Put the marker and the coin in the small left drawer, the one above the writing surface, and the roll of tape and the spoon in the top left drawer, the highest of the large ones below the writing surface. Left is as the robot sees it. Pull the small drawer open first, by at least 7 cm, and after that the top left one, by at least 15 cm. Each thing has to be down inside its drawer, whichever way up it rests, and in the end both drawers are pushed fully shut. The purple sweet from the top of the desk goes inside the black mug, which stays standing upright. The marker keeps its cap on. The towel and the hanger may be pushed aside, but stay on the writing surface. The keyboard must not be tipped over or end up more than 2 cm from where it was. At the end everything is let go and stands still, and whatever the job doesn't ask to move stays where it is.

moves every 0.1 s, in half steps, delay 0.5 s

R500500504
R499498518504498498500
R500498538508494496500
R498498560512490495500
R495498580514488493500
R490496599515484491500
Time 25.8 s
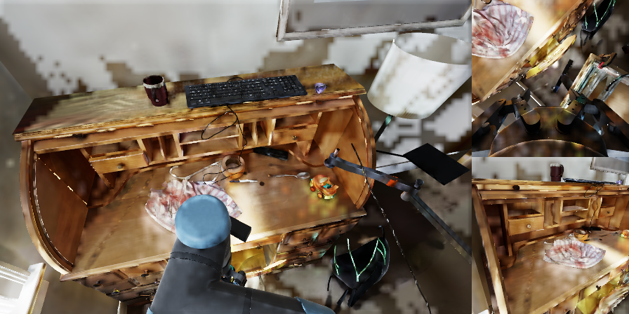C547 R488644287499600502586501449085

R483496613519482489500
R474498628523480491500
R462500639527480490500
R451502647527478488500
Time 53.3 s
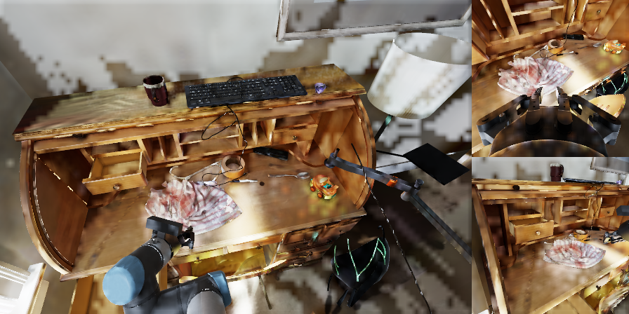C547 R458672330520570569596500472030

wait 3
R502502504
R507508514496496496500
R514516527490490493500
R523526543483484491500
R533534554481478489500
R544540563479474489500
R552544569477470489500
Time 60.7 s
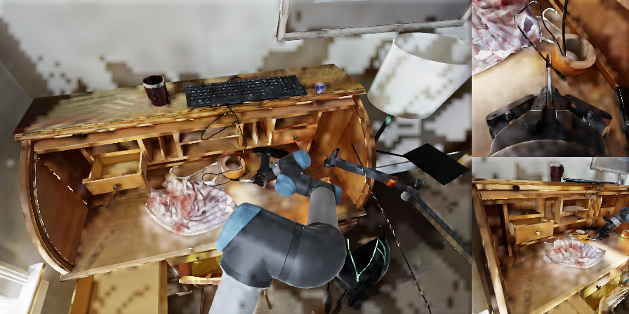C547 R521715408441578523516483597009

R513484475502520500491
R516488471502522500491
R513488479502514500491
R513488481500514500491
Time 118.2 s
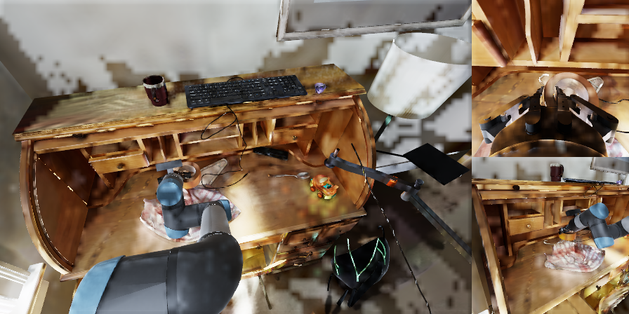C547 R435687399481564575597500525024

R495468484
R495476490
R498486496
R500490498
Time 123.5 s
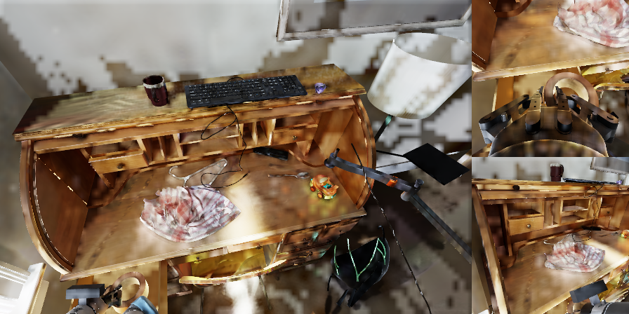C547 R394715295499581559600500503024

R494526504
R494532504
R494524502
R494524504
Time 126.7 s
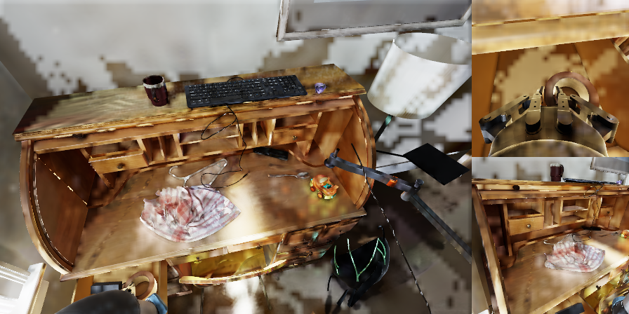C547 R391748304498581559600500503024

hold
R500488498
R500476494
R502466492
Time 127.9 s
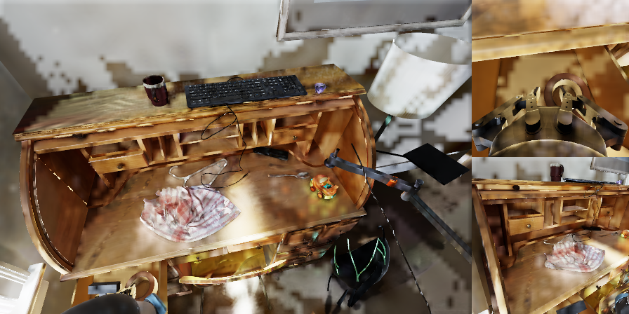C547 R391743302498581558600500503044

R501468488
R500480492
R498490496
R500496498
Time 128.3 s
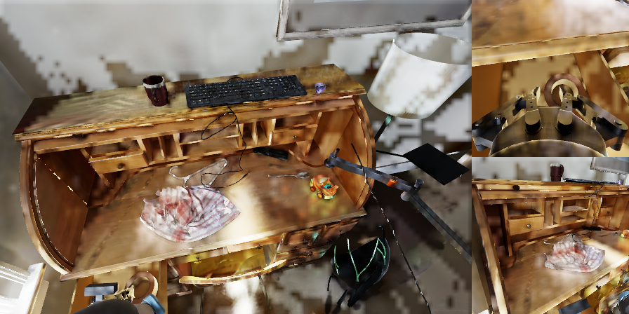C547 R391739300498581558600500503044

R500496498
R500496500
R500496500
hold
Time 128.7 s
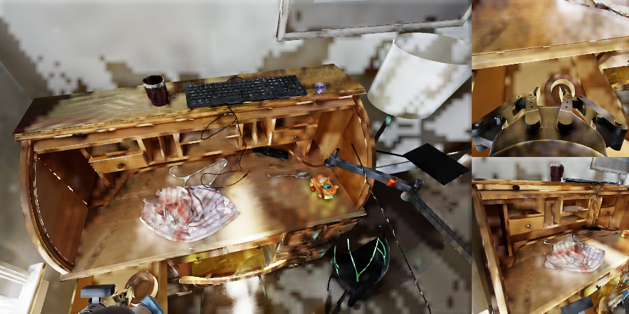C547 R392735299498581558600500503044

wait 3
R513482509500504500500
R548436527500508500500
R595382546502516500500
R635348552502520500500
R651350541502522500500
R640374524502518500500
R599420510500514498500
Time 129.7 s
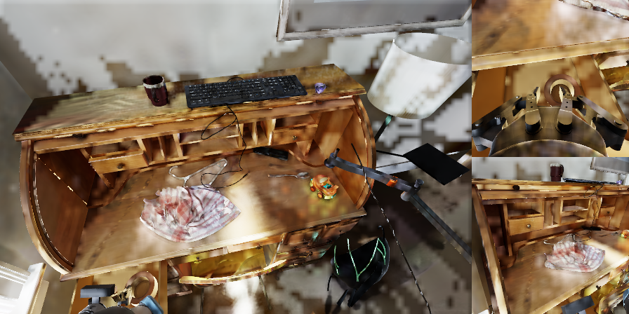C547 R393732299499581559600500502044

R548466503500506498500
R514494501
hold
hold
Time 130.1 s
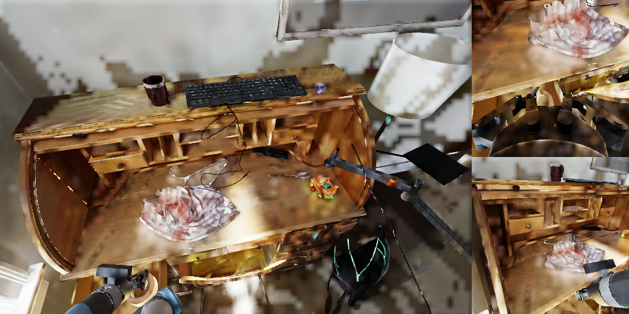C547 R420704308507580560599500489044

hold
hold
hold
hold
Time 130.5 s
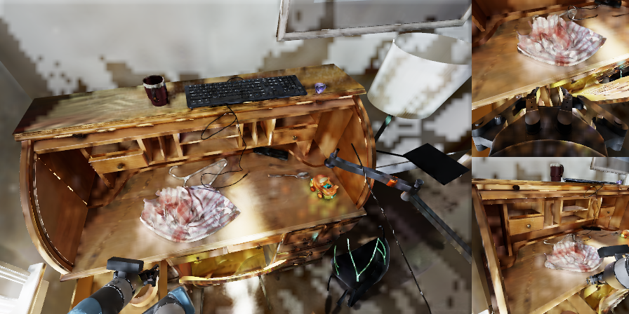C547 R425699308509580560599499486044

R511500519500504500500
R548488569500518498500
R604472636500534496500
R672456690500550494500
R731444712500558492500
R667462638500540494500
R692456625500540494500
R727450614500544494500
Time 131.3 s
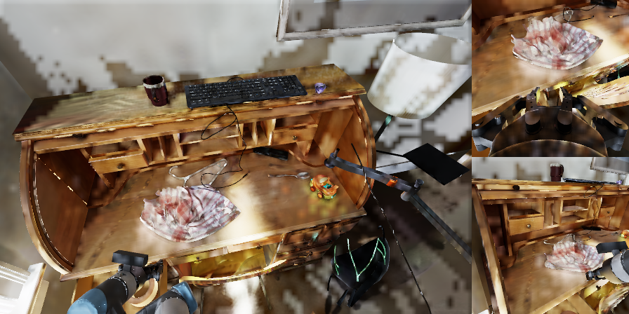C547 R431698315513580559598499480044

R700456598500540496500
R684462565500534496500
R667466546500530496500
R671464544500530496500
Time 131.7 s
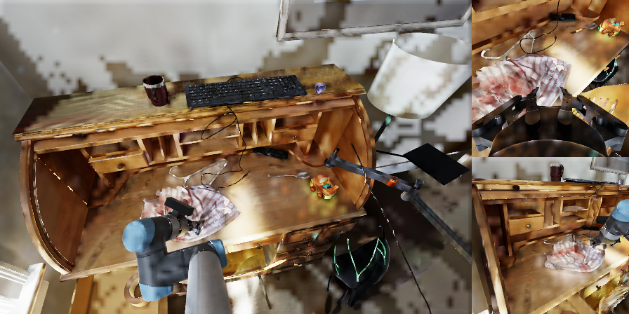C547 R464690346533579551587495452044

R577484515498514498500
R518496505
hold
hold
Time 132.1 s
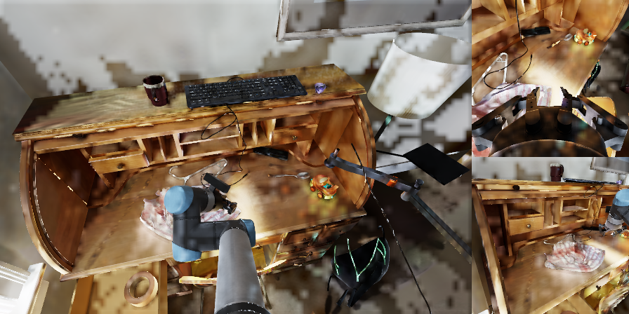C547 R500682362546578542573493432044

hold
R509502515502502502500
R531512548504510504500
R568528592506518508500
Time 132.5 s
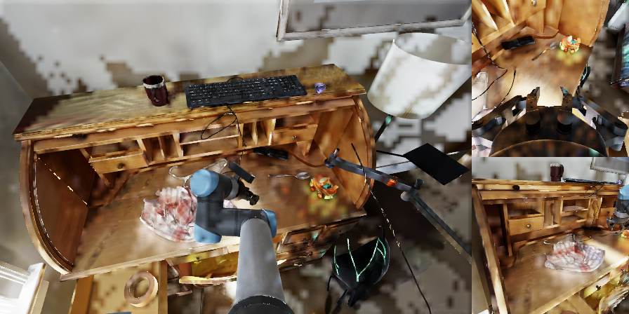C547 R516679366551578536566491426044

R604544628507528512500
R633562644509534513500
R651576643509538515500
R658588629509538515500
R651588605509534513500
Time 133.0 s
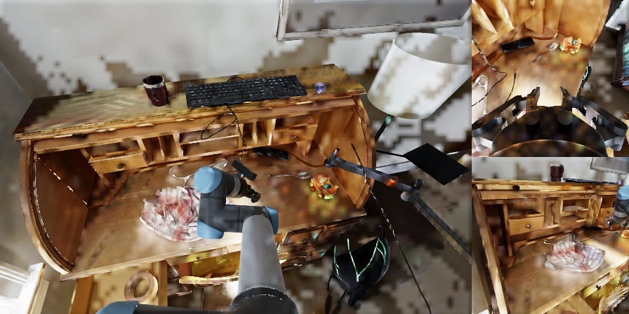C547 R519680371551578536564493423044

R625576577509528509500
R583554543504518506500
R537526518502508504500
R508508504
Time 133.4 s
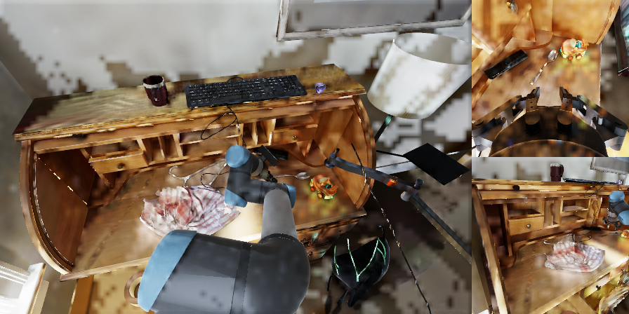C547 R543691396551581529546502411044

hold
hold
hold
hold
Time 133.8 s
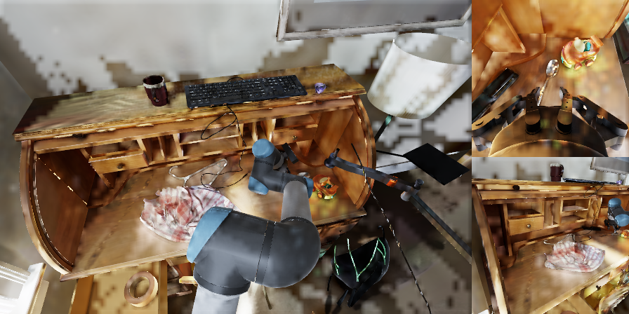C547 R563703409551582524532508406044

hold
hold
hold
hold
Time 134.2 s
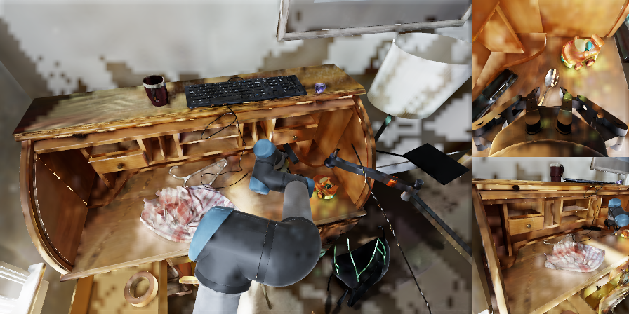C547 R564704409551583524531509405044

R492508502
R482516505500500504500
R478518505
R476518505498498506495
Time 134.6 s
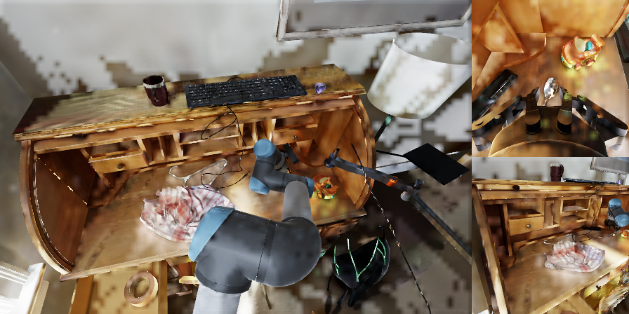C547 R564704409551583524531509405044

R474520506498498506495
R474520506498498506500
R474520508
R472522508498498504500
R474522508
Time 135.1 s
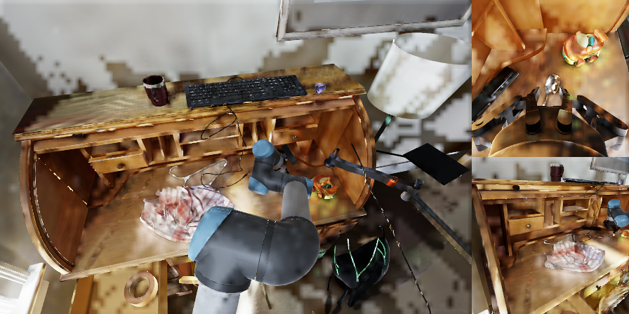C547 R562706410549584525531510405044

R480520505
R488520503
R490522503
R490522503
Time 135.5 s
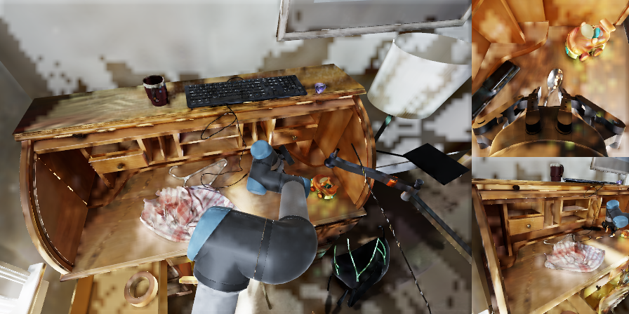C547 R557709411546585525531510406039

R488520503
R490516503
R492514502
R494510502
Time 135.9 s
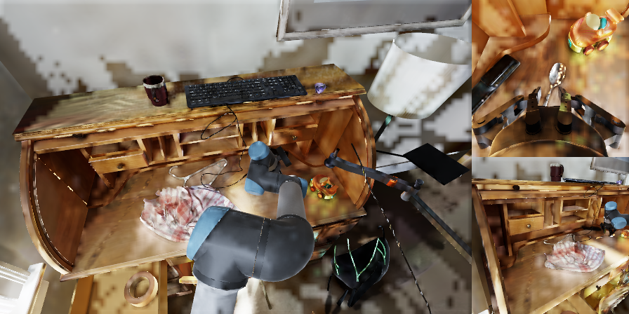C547 R555712412545586524532510406039

R494508502
R496506502
R496504502500500502490
R496502502500500502490
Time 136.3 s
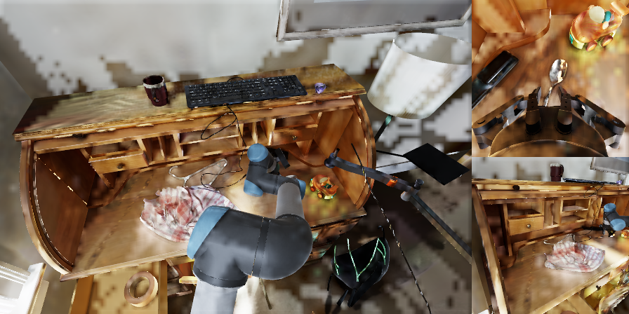C547 R554714412545586524532510406039

R498502502500500500481
R500500502500500500490
R500502500500500500484
R498502500500500500492
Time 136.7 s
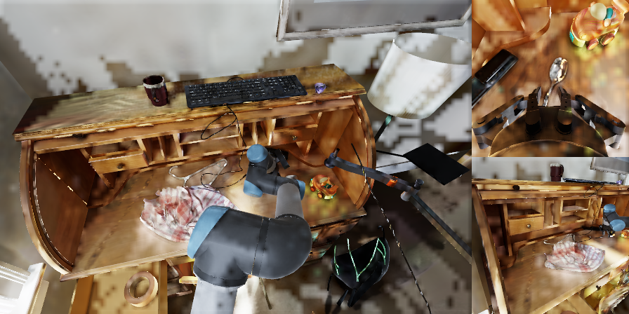C547 R554715412545586524532510406039

R500500500500500500485
R500500500500500500491
R500502500500500500488
R502500500500500500493
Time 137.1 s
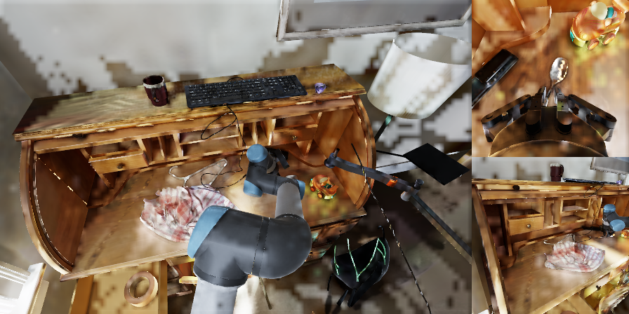C547 R554716412545586524531510406019

R502502500500500500493
R502500500500500500493
R502492498
R502484496
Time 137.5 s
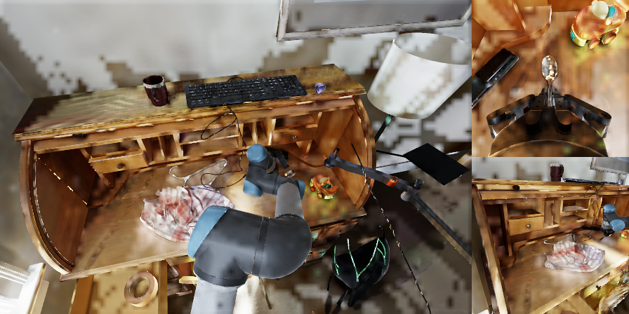C547 R554716412545586524532510406007

R503474490
R505468486
R507470486
R507470486
R509470483
R509466479
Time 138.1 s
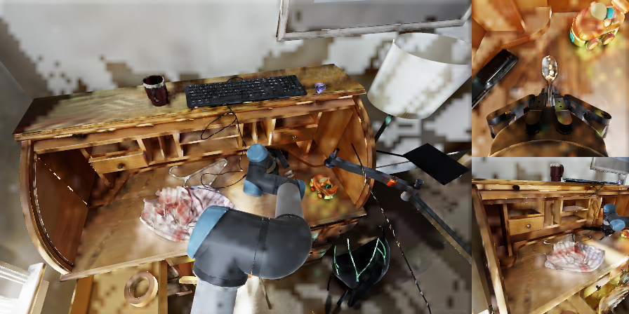C547 R554715412545586524531510406007

R507474486
R506482494
R504490500
R502490500
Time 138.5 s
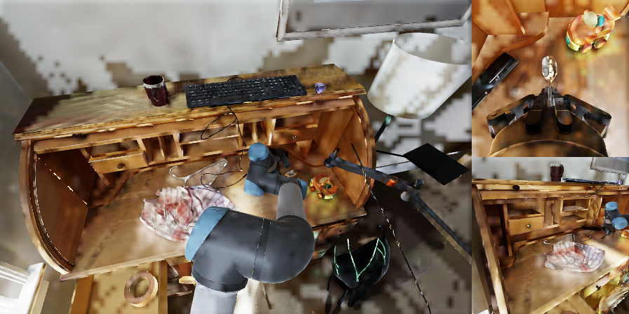C547 R555711409545586524531510406007

R502490500
R502492500
R502496500
hold
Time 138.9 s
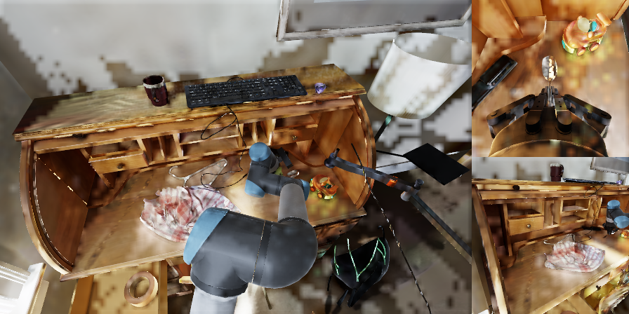C547 R555709407544586524531510406007

hold
hold
R494490496500498500493
R479468485498490500493
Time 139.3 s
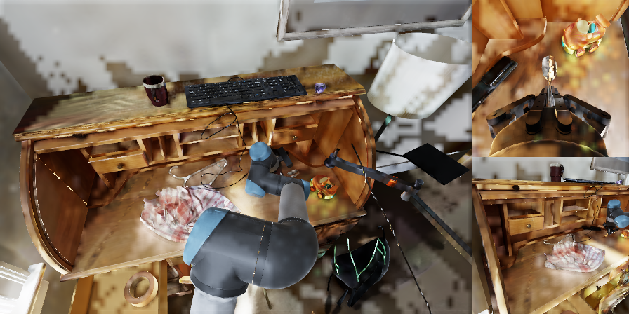C547 R556707407545586524531510406007

R454436467496480502493
R428406444492470502493
R409386421492462500493
R394376398492456500493
R382376377492452500493
R375384361490448501493
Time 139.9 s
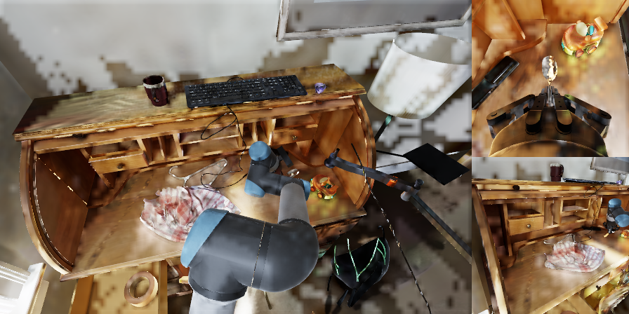C547 R554704405544586525535510407007

R377400349492448498493
R380418345494448498493
R390438346496452498493
R403456358496456498493
